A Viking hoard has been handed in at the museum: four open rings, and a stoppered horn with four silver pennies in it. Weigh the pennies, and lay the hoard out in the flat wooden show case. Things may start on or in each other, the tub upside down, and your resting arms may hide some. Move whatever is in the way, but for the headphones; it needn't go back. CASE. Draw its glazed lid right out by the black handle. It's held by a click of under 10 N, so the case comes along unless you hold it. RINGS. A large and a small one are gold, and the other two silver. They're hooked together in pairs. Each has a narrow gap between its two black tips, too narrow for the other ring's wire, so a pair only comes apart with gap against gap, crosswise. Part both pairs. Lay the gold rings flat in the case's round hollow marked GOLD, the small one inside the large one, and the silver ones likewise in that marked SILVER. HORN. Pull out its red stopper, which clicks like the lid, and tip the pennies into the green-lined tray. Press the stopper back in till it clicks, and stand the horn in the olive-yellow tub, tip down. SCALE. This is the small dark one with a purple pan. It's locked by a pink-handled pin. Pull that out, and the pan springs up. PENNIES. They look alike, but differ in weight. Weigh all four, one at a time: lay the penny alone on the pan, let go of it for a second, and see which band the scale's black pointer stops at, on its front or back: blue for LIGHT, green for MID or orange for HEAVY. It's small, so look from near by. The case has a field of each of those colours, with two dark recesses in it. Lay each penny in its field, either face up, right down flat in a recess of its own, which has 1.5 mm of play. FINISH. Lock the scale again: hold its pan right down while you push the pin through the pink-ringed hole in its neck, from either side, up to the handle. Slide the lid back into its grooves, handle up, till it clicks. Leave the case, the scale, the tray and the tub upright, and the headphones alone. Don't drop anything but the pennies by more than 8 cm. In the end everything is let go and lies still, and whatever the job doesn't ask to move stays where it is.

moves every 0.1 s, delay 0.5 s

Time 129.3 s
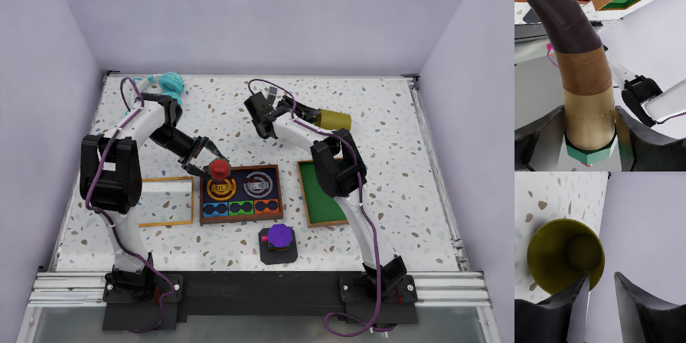C561 R553716425572527564521404516030 L484697361579553470553463576049

R502514505498497500500
R502514503
R502513502
R502512502
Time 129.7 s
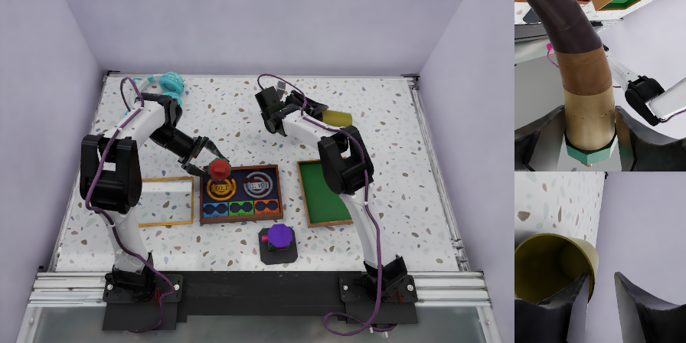C561 R559716430573527563522404515030 L484697361579553470553463576049

R502512502
R502511501498499501471
R502509501499500501471
R502507501499500501482
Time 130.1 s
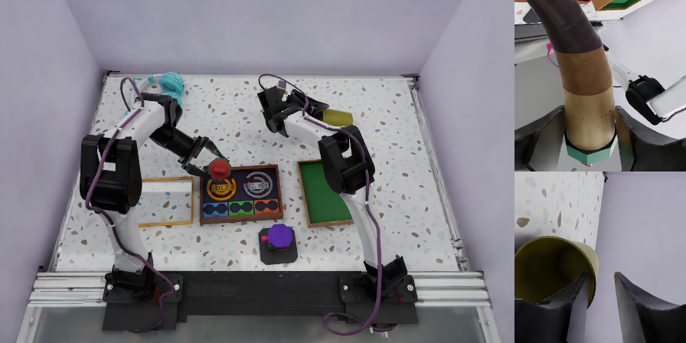C561 R560716431572526564522404515030 L484697361579553470553463576049

R501506500499500500495
R501506500500500500495
R501505500500500500495
R499498498
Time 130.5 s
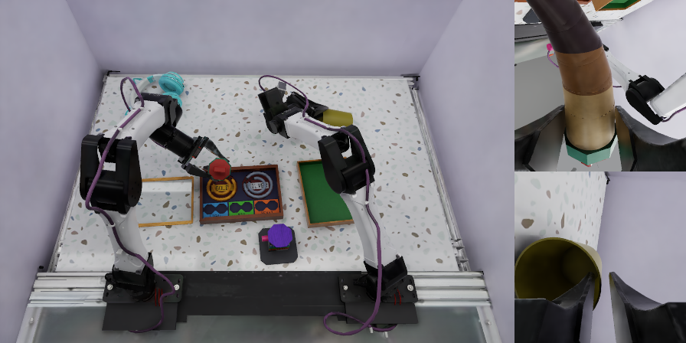C561 R560717431571527565522404516013 L484697361579553470553463576049

R497490496500500501495
R497482495
R497475494
R497475495
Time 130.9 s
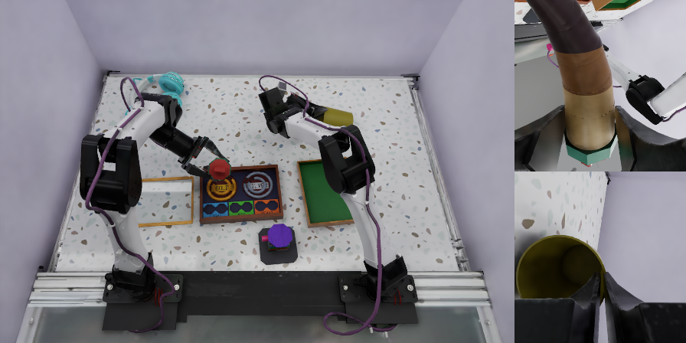C561 R560718431571527565522404516006 L484697361579553470553463576049

R496475497
R496475498
R496476499
R496475499503500500495
